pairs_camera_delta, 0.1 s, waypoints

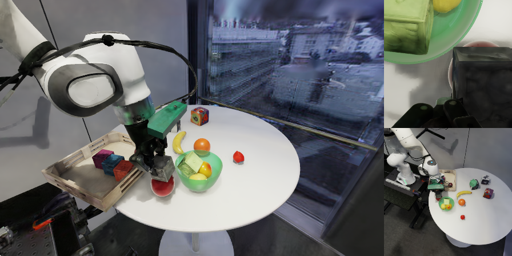R -99 114 477, 20 84 50, -36 54 -76, 45. Camera 429, -1 -88 -48

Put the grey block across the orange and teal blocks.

position x=+1 y=-3 z=-1 rotation rx=-0.7 ry=-0.5 rz=+0.1 grip=-40
